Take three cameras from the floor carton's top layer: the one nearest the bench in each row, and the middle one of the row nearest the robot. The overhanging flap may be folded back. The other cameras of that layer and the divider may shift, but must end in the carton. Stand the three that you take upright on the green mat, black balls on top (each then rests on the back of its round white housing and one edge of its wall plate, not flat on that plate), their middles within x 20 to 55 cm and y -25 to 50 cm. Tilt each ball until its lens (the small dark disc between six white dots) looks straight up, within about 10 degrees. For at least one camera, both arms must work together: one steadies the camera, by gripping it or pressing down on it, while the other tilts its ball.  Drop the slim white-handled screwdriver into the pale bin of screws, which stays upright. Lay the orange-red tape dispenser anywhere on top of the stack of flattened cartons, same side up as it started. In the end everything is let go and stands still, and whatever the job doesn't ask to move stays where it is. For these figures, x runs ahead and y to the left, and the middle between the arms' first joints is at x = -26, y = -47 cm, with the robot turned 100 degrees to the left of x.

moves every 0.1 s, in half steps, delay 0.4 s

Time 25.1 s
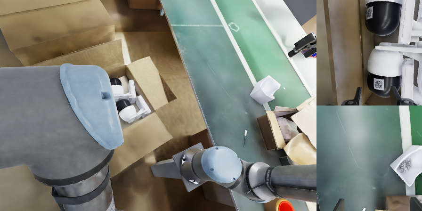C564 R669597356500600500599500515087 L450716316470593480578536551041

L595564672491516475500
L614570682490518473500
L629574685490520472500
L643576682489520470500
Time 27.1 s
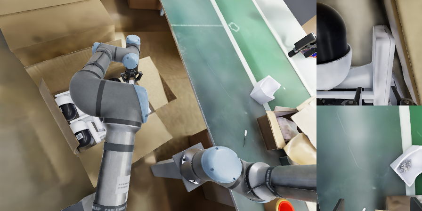C564 R669597356500600500599500515087 L519745386508594467598500522041

L505506497
L503504496
hold
hold
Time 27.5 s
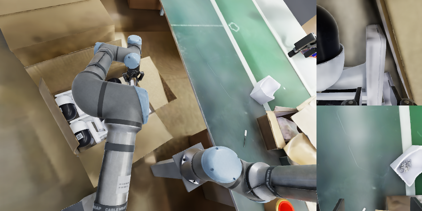C564 R669597356500600500599500515087 L520746386509594466598499522041

hold
hold
hold
hold
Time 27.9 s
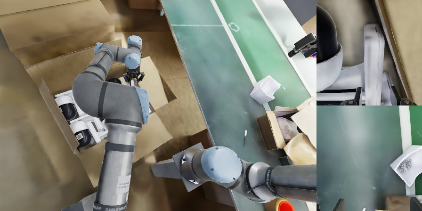C564 R669597356500600500599500515087 L521747386509594466598499521041

hold
L499496503
L499496503
L499498503
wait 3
L499512503
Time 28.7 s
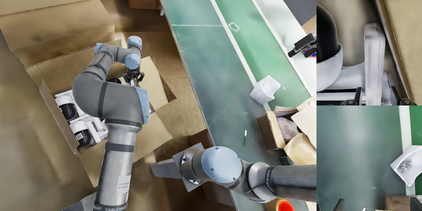C564 R669597356500600500599500515087 L521747385509594466598499521041

L499524503498502501500
L499526503
L498536501
L500542500
L500536500
L501540497
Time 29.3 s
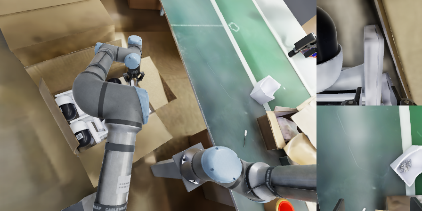C564 R669597356500600500599500515087 L520747386508594466598499521041

L501544497
L500536496
L500540496
L500544496
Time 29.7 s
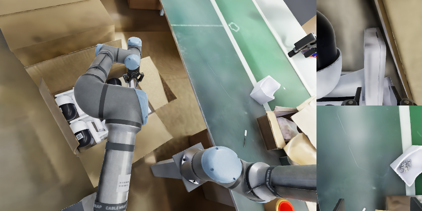C564 R669597356500600500599500515087 L520752387508594466598499521041

L500538496
L501542497
L501544497
L501536497
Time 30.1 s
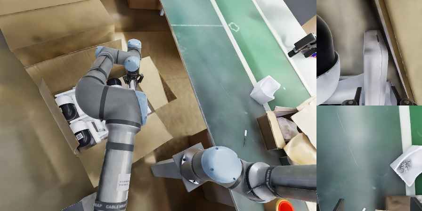C564 R669597356500600500599500515087 L520755387508594466598499521041

L500528496
L500520496
L500512496
L500510496
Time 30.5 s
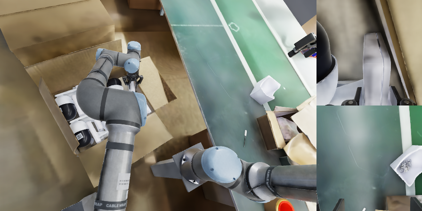C564 R669597356500600500599500515087 L520760387508594466598499521041

L501508497500500500460
L501506497500500500460
L501504497500500500460
hold
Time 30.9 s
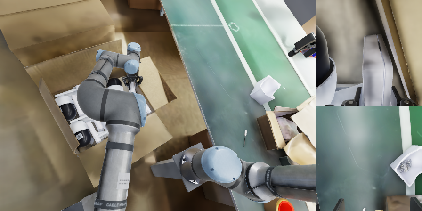C564 R669597356500600500599500515087 L520761387508594466598499521041

L501502497498500501469
L501500497498500501475
L501500497498500501475
L501500497498500501475
